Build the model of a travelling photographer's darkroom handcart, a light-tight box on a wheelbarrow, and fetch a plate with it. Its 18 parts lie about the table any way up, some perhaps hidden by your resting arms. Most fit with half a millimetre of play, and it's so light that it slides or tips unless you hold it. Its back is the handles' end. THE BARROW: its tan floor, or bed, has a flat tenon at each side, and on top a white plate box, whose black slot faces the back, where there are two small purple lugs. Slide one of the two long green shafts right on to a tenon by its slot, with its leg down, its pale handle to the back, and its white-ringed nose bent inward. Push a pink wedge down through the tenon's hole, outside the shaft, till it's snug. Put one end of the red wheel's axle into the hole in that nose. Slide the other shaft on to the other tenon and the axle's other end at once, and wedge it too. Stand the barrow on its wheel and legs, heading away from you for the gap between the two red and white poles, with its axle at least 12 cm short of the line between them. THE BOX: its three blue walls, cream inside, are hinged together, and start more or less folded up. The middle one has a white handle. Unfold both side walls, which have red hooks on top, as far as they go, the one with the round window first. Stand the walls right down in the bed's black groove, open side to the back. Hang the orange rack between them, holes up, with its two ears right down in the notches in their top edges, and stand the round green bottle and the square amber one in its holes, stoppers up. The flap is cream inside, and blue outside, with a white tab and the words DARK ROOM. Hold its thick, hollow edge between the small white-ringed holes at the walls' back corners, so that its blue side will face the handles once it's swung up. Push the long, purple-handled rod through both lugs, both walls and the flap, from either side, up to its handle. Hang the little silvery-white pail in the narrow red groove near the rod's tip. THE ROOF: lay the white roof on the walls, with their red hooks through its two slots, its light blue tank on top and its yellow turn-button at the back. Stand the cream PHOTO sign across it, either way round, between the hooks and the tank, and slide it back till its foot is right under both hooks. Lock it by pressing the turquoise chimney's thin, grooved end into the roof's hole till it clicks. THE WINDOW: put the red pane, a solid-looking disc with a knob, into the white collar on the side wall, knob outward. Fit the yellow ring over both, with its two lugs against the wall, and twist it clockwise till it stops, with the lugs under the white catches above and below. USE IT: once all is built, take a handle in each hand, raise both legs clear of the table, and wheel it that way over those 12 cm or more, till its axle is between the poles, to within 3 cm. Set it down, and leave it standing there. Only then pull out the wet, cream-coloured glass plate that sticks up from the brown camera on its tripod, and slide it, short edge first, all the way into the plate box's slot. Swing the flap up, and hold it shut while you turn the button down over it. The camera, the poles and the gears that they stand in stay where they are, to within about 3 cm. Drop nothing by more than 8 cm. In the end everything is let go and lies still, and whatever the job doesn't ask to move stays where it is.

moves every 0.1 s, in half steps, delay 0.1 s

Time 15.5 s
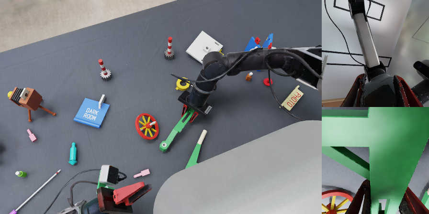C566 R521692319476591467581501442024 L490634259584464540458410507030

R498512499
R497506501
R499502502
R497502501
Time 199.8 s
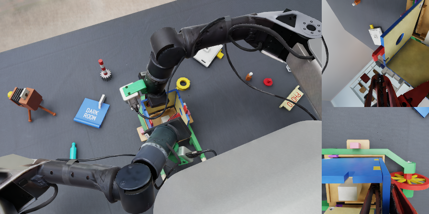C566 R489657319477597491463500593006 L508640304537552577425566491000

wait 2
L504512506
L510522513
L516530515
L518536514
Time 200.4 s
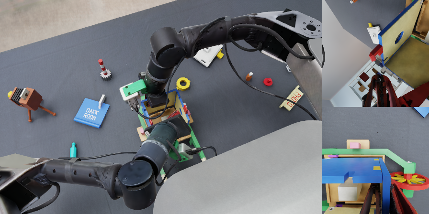C566 R489657319477597491463500593006 L508642307535552578425565491000

L521528513
L520520508
L524510505498500499500
L526504504
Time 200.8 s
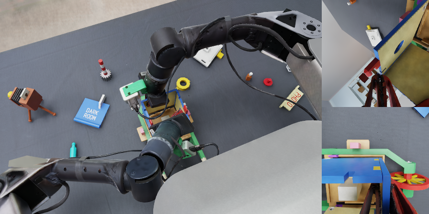C566 R489657319477597491463500593006 L511647309535553577425565490000

L523502501
L517500500
L513500499
L512500496
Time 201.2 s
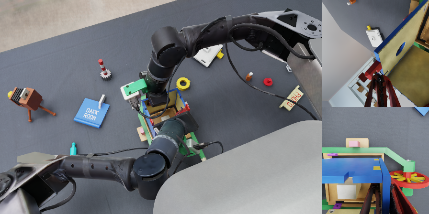C566 R490657320477597491464500593006 L513647310534553578424564489000

L501490487
R497500497 L490478477
L481474462
L474472457
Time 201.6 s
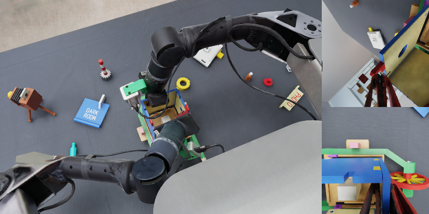C566 R489657319477597491463500593006 L513645307536553577425566490000

R504502501 L478480463
R504502501 L485486472500502500500
L491492485
L494498493
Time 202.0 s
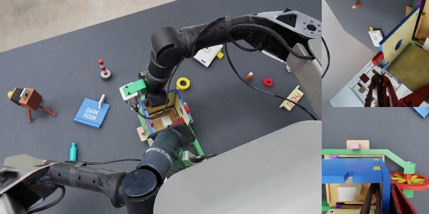C566 R489657319477597491463500593006 L510641302536553577425566491000

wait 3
R502506501
R503512503
R503512503
R502508505
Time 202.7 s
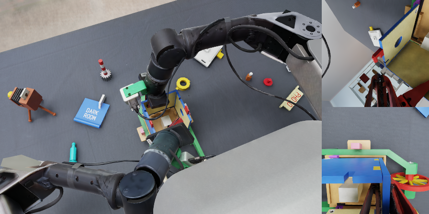C566 R489658318477597490463501593006 L510641301536553577425566491000

R501504507
R502502505
R501502503
R500500504
R502500505
hold
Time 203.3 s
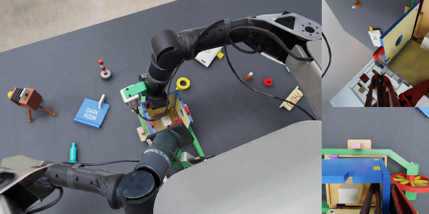C566 R490659318477597490463501593006 L509641301536553577425565491000

hold
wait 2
R499504502
R499510504
R497512501
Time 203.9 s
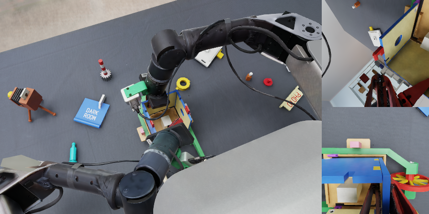C566 R490659319477597490463501593006 L509641301536553577425565491000

R496510499
R496504499
hold
hold
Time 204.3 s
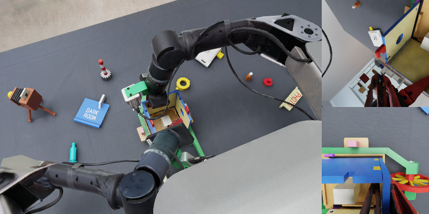C566 R490661320477597490464501593006 L509641301536553577425565491000

hold
R499504497
R497508497
R497508497
R497506497
R497502497
R497500497
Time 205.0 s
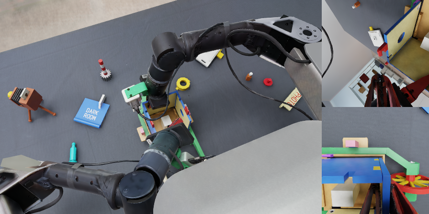C566 R490662320477597490463501593006 L509641301536553577425565491000

R497500497
R497500497
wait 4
R498504499
R500506500500502500495
R500508500
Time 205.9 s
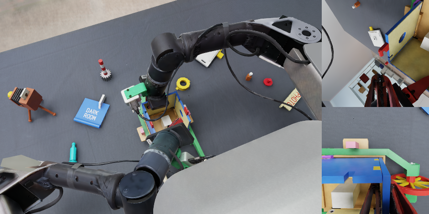C566 R489662320477597490463501593006 L509641301536553577425565491000

R498510499
R498508499
R497506501
R497504501
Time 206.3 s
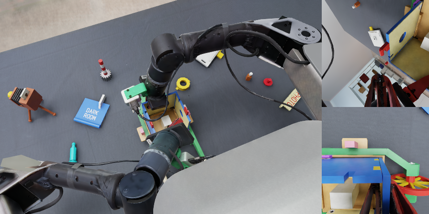C566 R489663320477597490463501593006 L509641301536553577425565491000

R497504501
R499504502
R499504502
R497504501
R499504502
R499502502
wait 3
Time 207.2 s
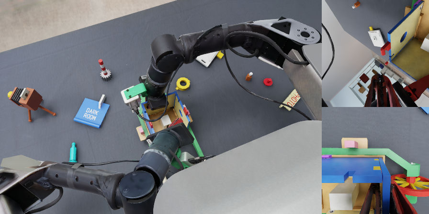C566 R489663320477597491464500593006 L509641301536553577425565491000

R500498500500500500514
R500498500500500500512
R502500501500500500508
hold
hold
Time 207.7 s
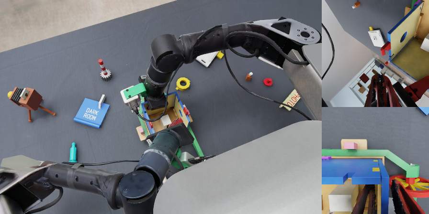C566 R489663320476597491464500593016 L509641301536553577425565491000

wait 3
R506476500
R512454503
R529438509503496499500
R545432516504492500500
R582448516507482499507
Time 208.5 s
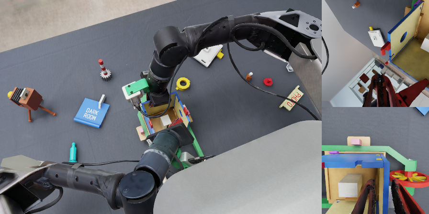C566 R491657320477597490463500593016 L509641301536553577425565491000

R613462520508476497507
R636486512507474494510
R642502506507472492507
R643518493507472492509
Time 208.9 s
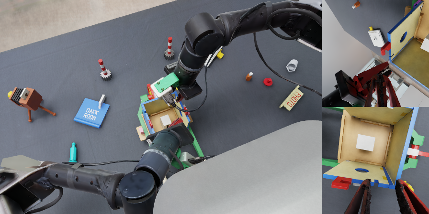C566 R509650321480598491447497585025 L509641301536553577425565491000

R641526488507474492506
R638538478506474490508
R636546473506474490505
R630554462506474491508
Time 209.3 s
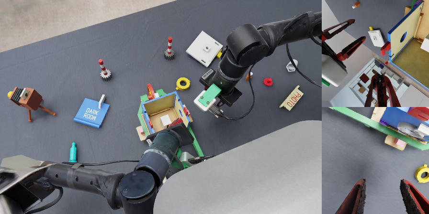C566 R538655318488599494428496569037 L509641301536553577425565491000

R628558457506474491506
R622562448504474491505
R619564445504476491500
R612566435503476493500
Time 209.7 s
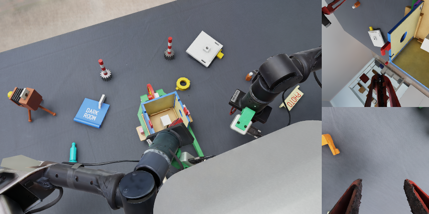C566 R559664311493600497416496555044 L509641301536553577425565491000

R608568429502474494500
R600566428500476494500
R596564429500478494500
R571550442500482496500
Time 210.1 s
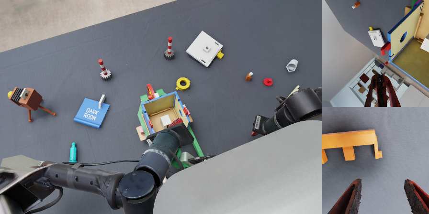C566 R580679298498600500406498535045 L509641301536553577425565491000

R553536454500490496500
R527516476
R509504489
R503500497
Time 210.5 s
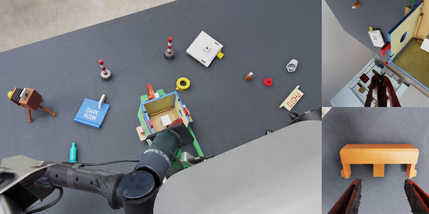C566 R589685291500600501404500529045 L509641301536553577425565491000

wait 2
R503522499
R504542501
R504550500497500497491
R501548498498500499491
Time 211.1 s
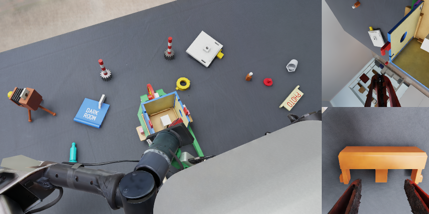C566 R590689291500600501404500528044 L509641301536553577425565491000

R497536497498498499492
R500524496
R498512499
R497506501
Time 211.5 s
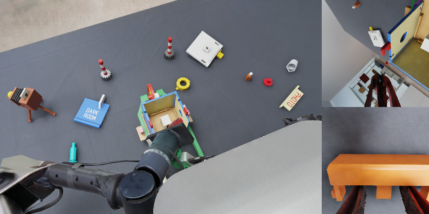C566 R589695291500600500404500528035 L509641301536553577425565491000

R499502502500500500466
R499502502500500500466
R499502502500500500480
R499502502500500500486
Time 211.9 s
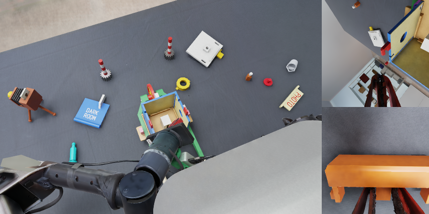C566 R589695291500600500404500528015 L509641301536553577425565491000

R499502502500500500486
R499502502500500500486
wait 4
R501478498 L504470521524508499514
R501454498 L509442542549516501506
R483430510506494507490 L499422551565516505500
R467418528512490513490 L491414550570514509500
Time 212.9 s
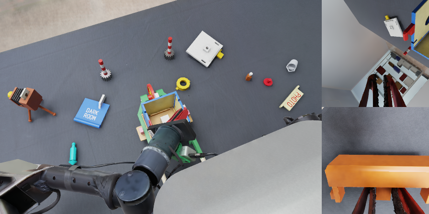C566 R589691290500600499404500527015 L512631306543533584425565513005

R438410546520480521490 L485406542573516517505
R420406560526472528490 L482406534573516521505
R407404564529466529490 L480410529571516527506
R406406561531464530490 L479414526570514535505
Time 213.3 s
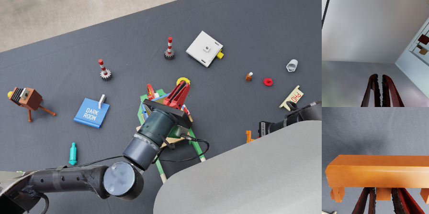C566 R579677298487599509402486514015 L511614312553497585424544549005

R403408564536460529490 L478414528567518542506
R404410567539460526490 L479416530562520549500
R400414567540458525490 L475420542555518557506
R396418566542456524490 L474420548550516563505
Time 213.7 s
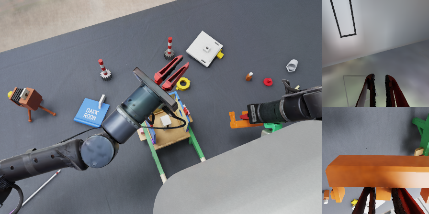C566 R558658312461589526409467477015 L509596317572478566431488571012

R397424568546458521490 L473424550545512570507
R396428566546456519490 L473430550544506572505
R392432564552456516490 L476444542544506572500
R391434568554458515490 L483460536543506571500
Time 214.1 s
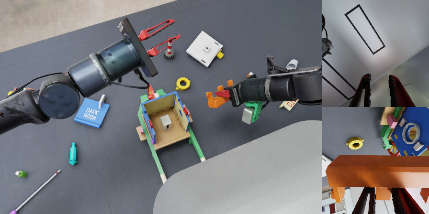C566 R537643326440571536427469439015 L504584326584498555456438565020

R389440561558456511490 L488480530541508568500
R387440562561458509490 L489492528545510570500
R385436555566460507490 L488508525543512569500
R387432551569462506490 L486516524542512567500
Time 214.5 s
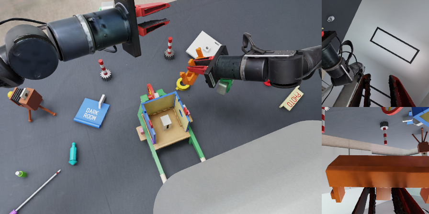C566 R518633338425552541449493414015 L501581331582521553494411546020

R392428538565466505490 L484526524541516568500
R401426531563470504490 L482532523540518568500
R425436515546478503490 L480538522538522565500
R449450508531486504490 L478544521538524567500
